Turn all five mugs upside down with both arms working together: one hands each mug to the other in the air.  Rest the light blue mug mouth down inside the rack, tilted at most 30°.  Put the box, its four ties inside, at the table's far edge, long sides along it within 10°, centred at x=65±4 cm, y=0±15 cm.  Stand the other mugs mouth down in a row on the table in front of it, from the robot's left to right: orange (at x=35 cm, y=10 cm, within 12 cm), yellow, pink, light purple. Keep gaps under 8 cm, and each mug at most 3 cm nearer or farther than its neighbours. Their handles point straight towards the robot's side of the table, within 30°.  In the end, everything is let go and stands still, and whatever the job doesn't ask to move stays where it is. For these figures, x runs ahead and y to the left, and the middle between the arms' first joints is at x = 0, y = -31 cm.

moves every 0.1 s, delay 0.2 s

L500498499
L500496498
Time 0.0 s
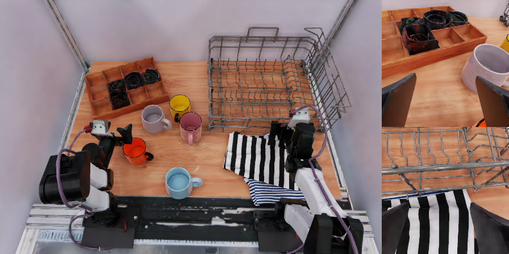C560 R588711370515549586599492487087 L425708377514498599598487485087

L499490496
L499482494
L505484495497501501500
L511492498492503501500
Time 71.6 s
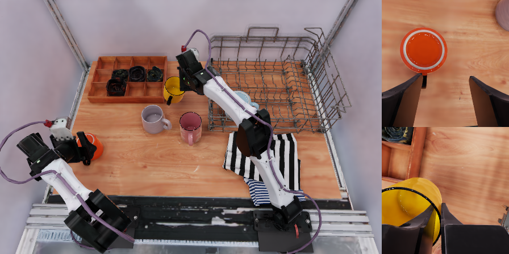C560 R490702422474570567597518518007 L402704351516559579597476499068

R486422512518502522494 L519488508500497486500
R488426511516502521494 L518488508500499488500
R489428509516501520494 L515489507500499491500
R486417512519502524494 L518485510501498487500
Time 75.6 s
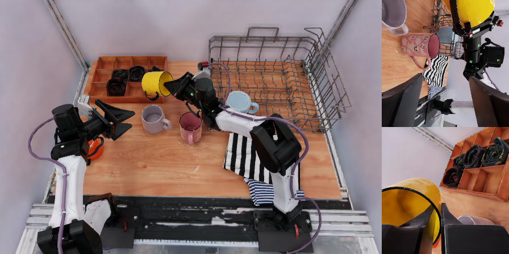C560 R478683404433508574546583533007 L448677362561529573529405514068

R519446458503488526494 L522459498499501482500
R519447464502489524494 L519461498499501484500
R518449471503491521494 L515466499500500487500
R517453479503493519494 L514472500501499490500
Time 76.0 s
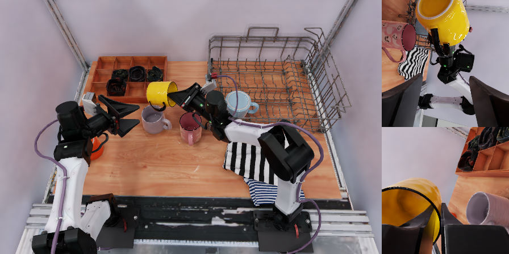C560 R482682391426502567530591530007 L455668361568521571513402516068

R515459482503494516494 L514477501502498493500
R513463484503495514494 L512481503503497495500
R511465485503495513494 L509485505503496497500
R511465487504496512494 L506487507503495497500
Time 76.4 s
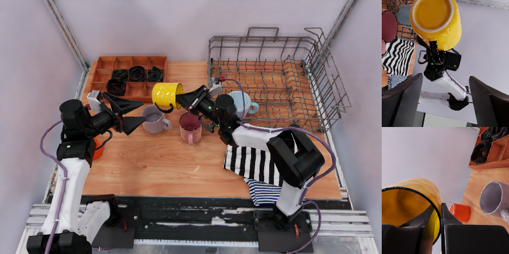C560 R486678387423499564520594526007 L461663360572516568505402518068

R511466488505496512494 L505488507503495498500
R511466489505497511494 L505488507502495498500
R510467489505497511494 L505490507502495498500
R508467490505498510494 L503491507502495499500
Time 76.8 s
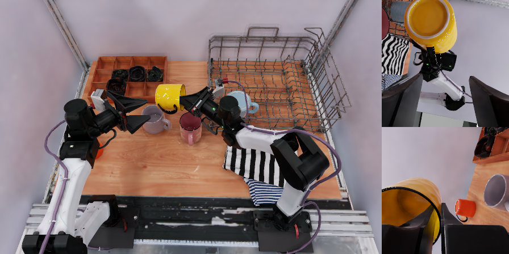C560 R489678385422498562516596523007 L464662360572515568503402518068

R506468492506498509494 L500491507503495499500
R505469494507498508494 L498492507503495500500
R504471495507499508494 L497492506503495500500
R504471495507499508494 L498493506503496500500
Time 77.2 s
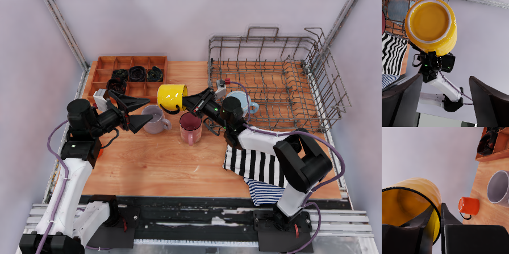C560 R489677384421497562514597522007 L465661361572514568502402518068

R504472496507499508494 L498493505503496500500
R504473496507499507494 L498493504502497500500
R504478497506500505494 L499494503
R502486498505500503494 L499496502
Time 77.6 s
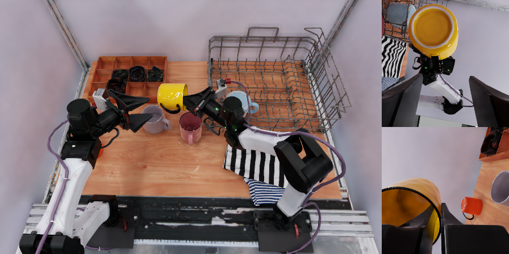C560 R490673383421493561510597524007 L465660362570513570502402517068

R501494499
R499502501
R499506502 L500502499
R499507502
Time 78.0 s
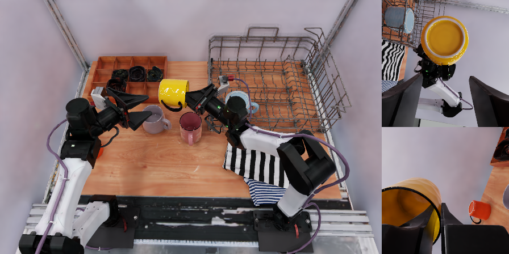C560 R491668383421486560506595529007 L464659362569512571501401516068

R499507502
R499507502 L500502499
R499507502 L500502499
R499507502
R499506502
R499506502
R499506502 L502498502497498504500
R499506502 L503494505495495508500
R499506501 L509494506496495508500
R499505501 L513498506498496506500
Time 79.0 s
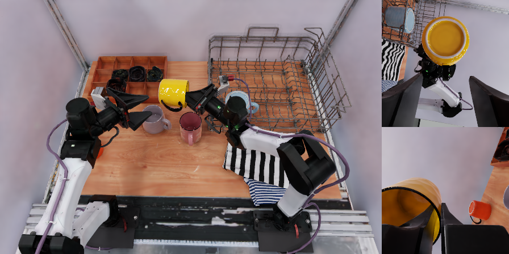C560 R491668383421487560506595529007 L465658362569515571503402518068

R499504501 L516510506497497504500
R499503501 L517513508497497503500
L517512509498497503500
L516509510499497502500
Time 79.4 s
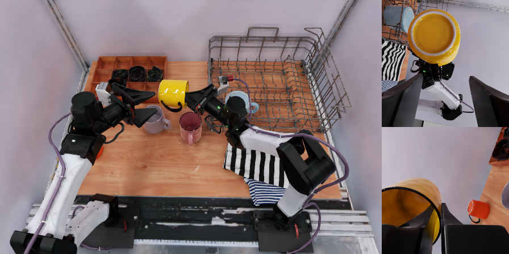C560 R490669383421488560507596528007 L471656362569518571507402518068

L509505510500497501500
R500498499 L507503511
R500498499 L507502510501497500500
R500498499 L508501508
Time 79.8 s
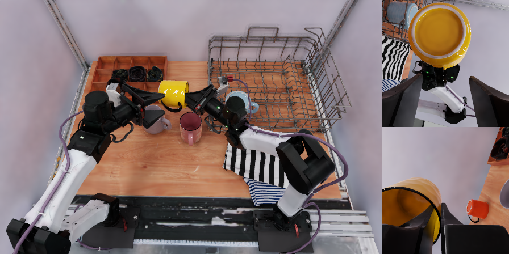C560 R490670383421489560508596528007 L475659364568521570509403521068

R500498499 L508501508501499500500
R500498499 L506500508
R500498499 L505499507
R500498499 L505498505501499499494
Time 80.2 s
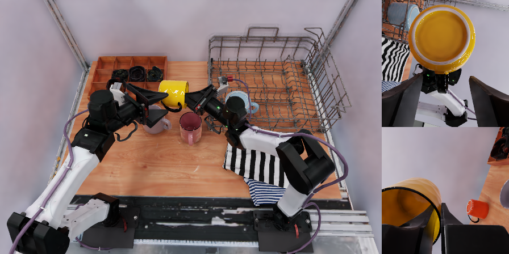C560 R490670383421489560508596528007 L478660365568522570510403521068

L504498504501500499494
L502498504501499499486
L501498503501499500490
L500496502502499500478
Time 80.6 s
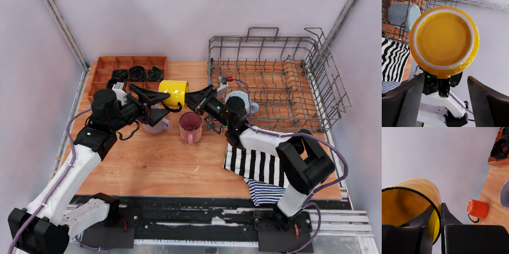C560 R490670383421489560508596528007 L479661366568523569510403522060

L499495501502499500485
L499495501502499500460
L499495501502499500461
L499495501502499500470
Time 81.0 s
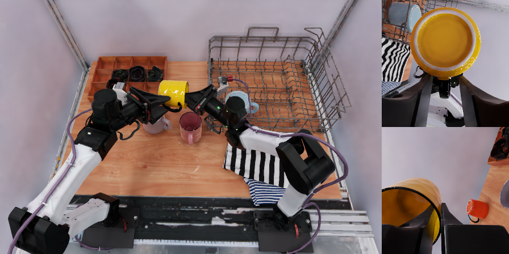C560 R490670383421489560508596528007 L479661366568523569510403522031

L499494502503499499489
L499494502503499500489
L499494502503499500489
L499494502
L499494502
L499494502
L499494501
L499494501
L499495501
L499495502
L499495501
L499495501
L500496501
L500496501
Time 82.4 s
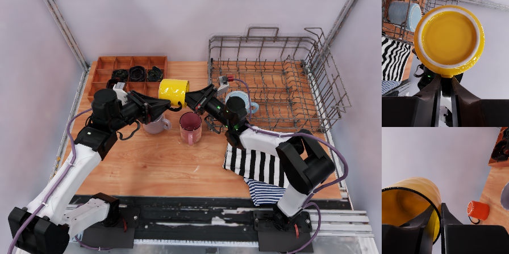C560 R491669383422487561507596529006 L479661365569523569510403522013

L500496501
L499496501
L499497501
L499497501
L499497501
L499497501
L499497501
L500497501
L500497501
R500502500 L500498501
R500502500 L499498501
R500503500
R499503500
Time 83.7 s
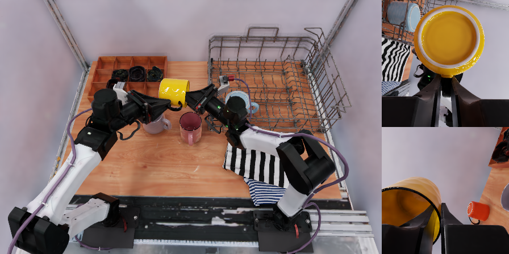C560 R491669383422487561507595529006 L479661365569522569510403522013

R499503500498499500529
R499503500498499500529
R499503500498500500525
R500503502 L503502495497503499490
R501503503 L504504493496504499490
R502503504 L504504493496504499490
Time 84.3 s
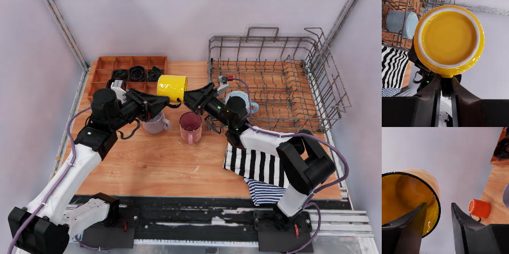C560 R490669382420487559506596529034 L478659368566520573510402518013

R502502504 L504504493496504499490
R501502503 L503504494496503499490
R501501503 L502504496496502499490
R505502500 L501504497497501499490
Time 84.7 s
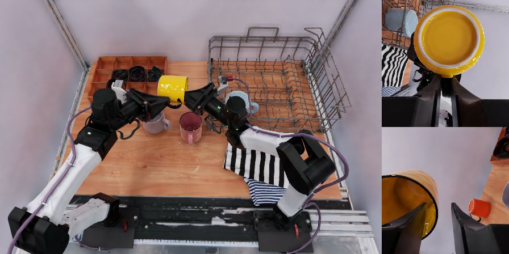C560 R490669382420488559506596528034 L479659367568520571510402518013

R509502498 L500503499
R520504491 L495502500
R528504485 L491501501
R538507483501501497500 L481503502500499502490
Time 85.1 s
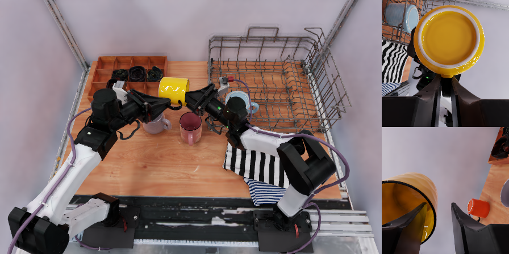C560 R492670381421489560507596527034 L479660366569521569509402520013

R541507483502501494500 L474504503501499503490
R529509488502501486500 L473514500503499510490
R517513495500501479500 L476524497505500516490
R506519500498501473500 L480535492506501522490
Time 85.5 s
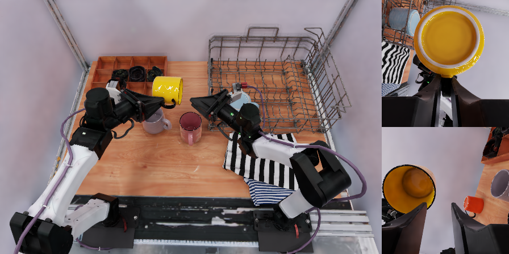C560 R505671378424492565511596526034 L471660368566522572509403521013

R501523503495501469500 L480544491506501526490
R500520503495501468500 L477552492504501528490
R500518501495500467500 L474560493503500530490
R499519498495500466500 L471563493501499532490
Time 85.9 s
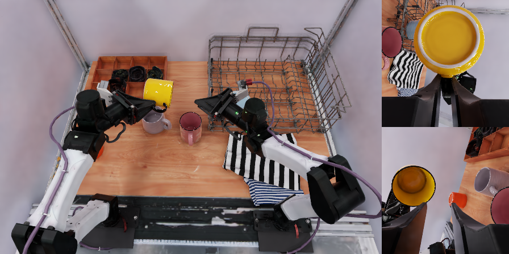C560 R506672378425510566533591524034 L465664365562526574527404512013

R497521495494499466500 L469563492501499532490
R495524492495499466500 L467559491501499533490
R496526492495498465500 L466556490501500533490
R494531494495498465500 L464554490500500533490
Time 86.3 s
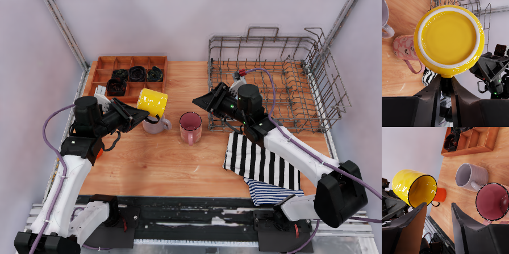C560 R505671377431531565556580522034 L457675363552538576550414508013

R493536496495497464500 L464553489500500532490
R492541497496497464500 L462551488499500532490
R492541496498496464500 L462549487499501532490
R491540497500495465500 L461545486498501533490
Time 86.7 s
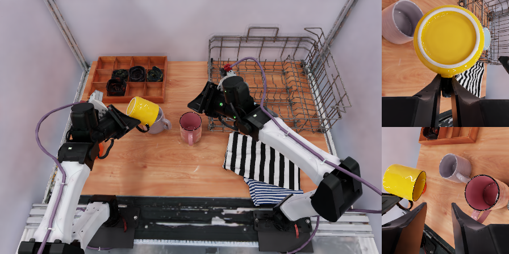C560 R501674374440550562576561523034 L447683361540547579572430505013

R490538498501494466500 L461543486498502533490
R489539499502494466500 L460542485497502533490
R489540499503493467500 L460540484496502532490
R488542499504493467500 L459539483495502532490
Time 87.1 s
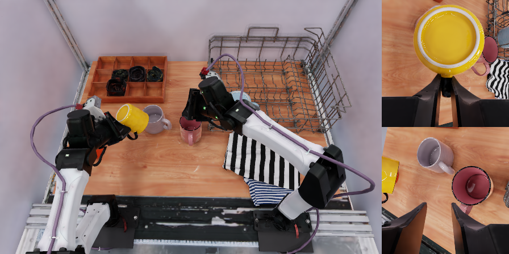C560 R495682372453566559588537529034 L437688358527552581588452502013

R488543499504492468500 L460537482495502532490
R490543504504493473500 L462536482494502531490
R493541507504495478500 L466535482493502529490
R497534509503497484500 L471533485492502524490
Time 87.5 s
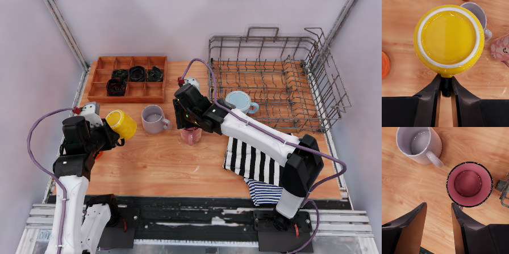C560 R489693371467574558592512537034 L427692354513556582597477500013

R499522509503498489500 L479535488492501518490
R498511507502498494500 L485537491492500512490
R497505505502499496500 L491538493492500507490
R496504505502499497500 L493533496494500505490
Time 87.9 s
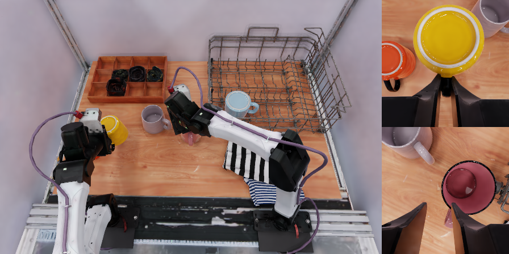C560 R489700372474577558592500540034 L422697351504559580600495499013

R496505505502499497500 L494527499495500504490
R496505504501499497500 L493523500497499504490
R496506503 L493522501498499504490
R497505502 L493523501498499504490
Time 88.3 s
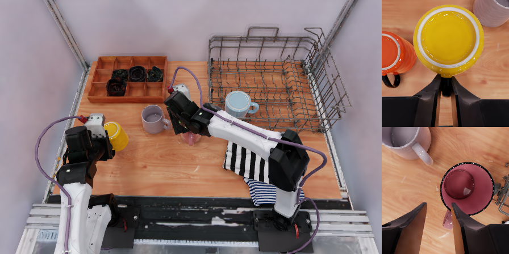C560 R489700373475577559592499540034 L421702350504562579600496498013

R499503500 L494522500498499504490
L494518500498499504490
L494515500498499503490
L494514500498499503490
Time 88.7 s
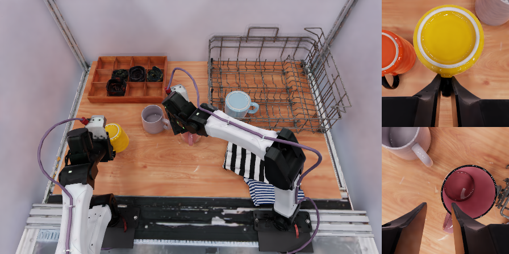C560 R488701373476577559591497541034 L421704350504561579600497498013

L495514500497499503490
L495515500497499503490
L496514499497499502490
L497510500497499502490
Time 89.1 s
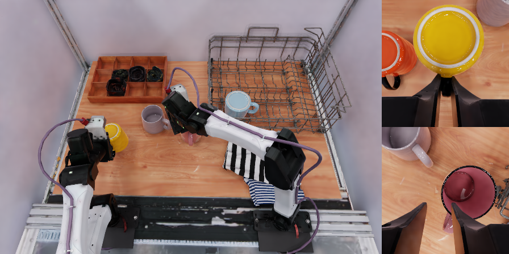C560 R488701373476577559591497541034 L421705350502561579600498499013

L498504500
hold
hold
L501498500
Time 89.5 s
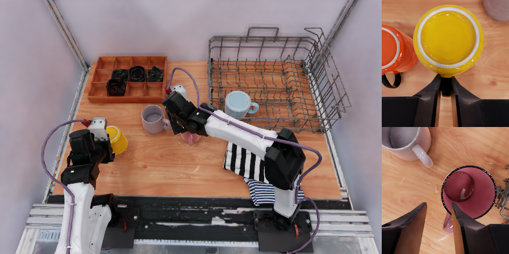C560 R488701373476577559591497541034 L419708350500564577600500500013

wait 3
L501498500
hold
L501498500
hold
R498507505 L499511499502501501490
R497515509 L496524497503501502490
R495524514 L497531497503501502490
R493531518 L498533497
R493533519 L499524501
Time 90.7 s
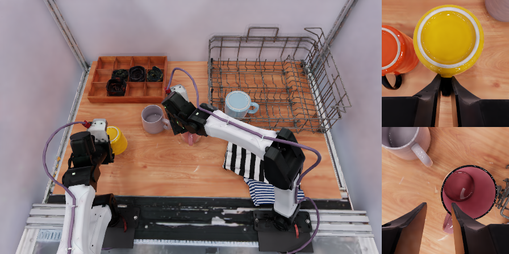C560 R487704374477577559591497541034 L419714348499562578600501500013

R495532520 L499517504
R497528517 L499513504
R498524514 L499512503
R498518510 L499510502
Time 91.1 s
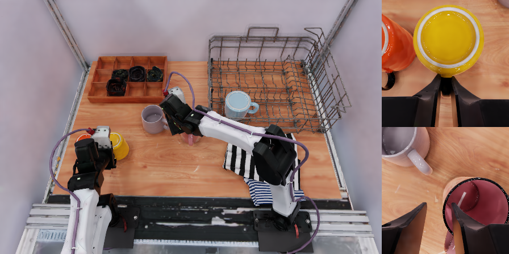C560 R485711378477577560592496540034 L419719349499562578600502499013

R499515507 L499508502
R501512505 L500507501
R502511504 L500507500
R503510503499499501495 L500508499
